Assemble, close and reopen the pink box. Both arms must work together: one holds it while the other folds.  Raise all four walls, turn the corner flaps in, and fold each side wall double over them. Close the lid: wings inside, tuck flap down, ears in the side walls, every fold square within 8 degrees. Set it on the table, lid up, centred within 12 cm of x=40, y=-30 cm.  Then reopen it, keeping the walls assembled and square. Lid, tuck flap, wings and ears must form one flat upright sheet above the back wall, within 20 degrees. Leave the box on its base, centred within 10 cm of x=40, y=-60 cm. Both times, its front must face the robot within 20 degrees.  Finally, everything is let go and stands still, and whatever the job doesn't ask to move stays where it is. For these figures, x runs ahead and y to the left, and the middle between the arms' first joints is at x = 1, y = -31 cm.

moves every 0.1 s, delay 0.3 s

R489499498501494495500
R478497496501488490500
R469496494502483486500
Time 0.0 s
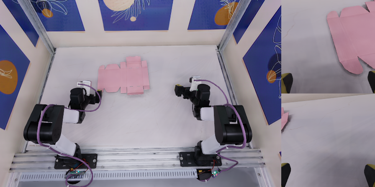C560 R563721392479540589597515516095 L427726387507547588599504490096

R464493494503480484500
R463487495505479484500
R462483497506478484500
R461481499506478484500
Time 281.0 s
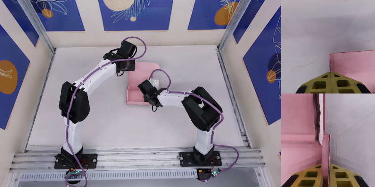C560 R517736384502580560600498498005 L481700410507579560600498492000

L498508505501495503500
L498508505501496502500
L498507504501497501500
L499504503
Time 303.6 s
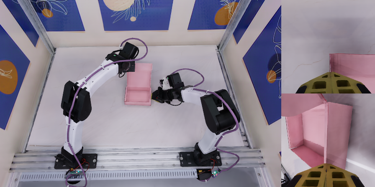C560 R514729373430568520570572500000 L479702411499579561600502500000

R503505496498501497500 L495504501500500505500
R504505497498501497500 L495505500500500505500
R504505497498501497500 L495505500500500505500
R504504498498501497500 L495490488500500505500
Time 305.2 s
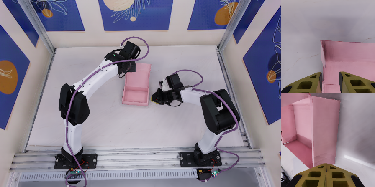C560 R514731371431571517571570498000 L481695405500579561600501499024

L500503500
L501503500
L501503501
L501503501
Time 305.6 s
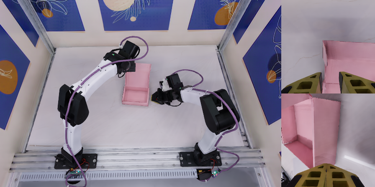C560 R514731371431571517571570498000 L480694405500579561600501499024

L500503501
L501503501
L501503500
L501502500
R499491499 L500502501
R499481499 L500502501
R500482498 L501502500
R501488494 L501502500
R497497491497501499500 L501502500
R493502489496503499500 L500502501
R490502490496504499500 L501502500
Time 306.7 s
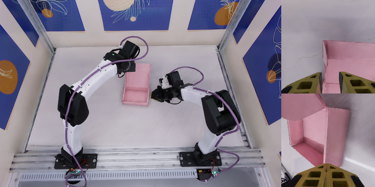C560 R513726373430569519571571500000 L480694405500579561600501499024

R489501492497505499500 L500502501
R491501495498506499500 L501502500
R493501497499507499500 L500502501
R493501497499507499500 L501502500
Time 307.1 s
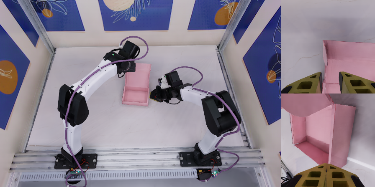C560 R511726372430569518570571499000 L480694405500579561600501499024

R493502497500506499500 L500502501
R496503497499505498500 L501502500
R500504497499505498500
R502505497499504498500 L501502500
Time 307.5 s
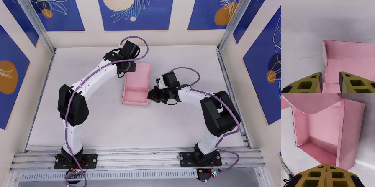C560 R508725372430569520570571496000 L480694405500579561600501499024

R502504496499503498500
R502504496500503499500
R502504496499503499500
R502504496
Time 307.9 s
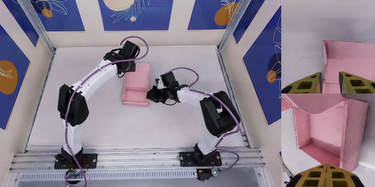C560 R507725372431569521570571495000 L480694405500579561600501499024

R501503497
R501502498
hold
hold
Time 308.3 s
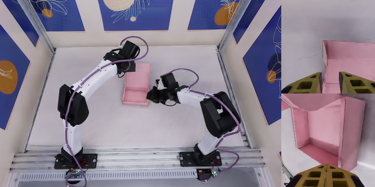C560 R507725371432570522570571493000 L480694405500579561600501499024

hold
hold
R499504499
R498507499
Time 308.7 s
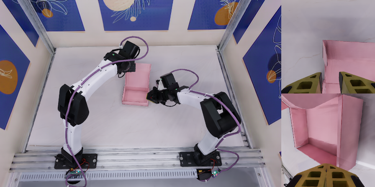C560 R507726371432570522571570493000 L480695405500579561600501499024

R497510499
R497511499
R498513500
R498516500
R499517500
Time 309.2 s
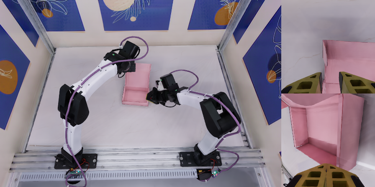C560 R507726370432569523570571493000 L480695405499579561600501499024

R499516499
R500514499
R500513499
R500513499
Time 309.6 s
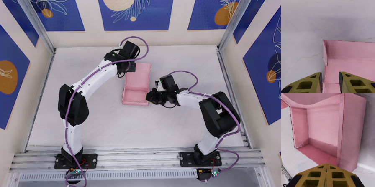C560 R506727371431569524569572495000 L480695405499579561600501499024

R500513499497500498500
R501511499
R501509498
R502509497498500498500
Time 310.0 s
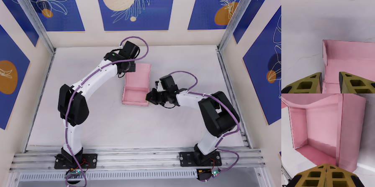C560 R506728371431568524569572494000 L480695405499579561600501499024

R502509497497500498500
R502509497497500498500
R503509496497500498500
R503509496497500498500
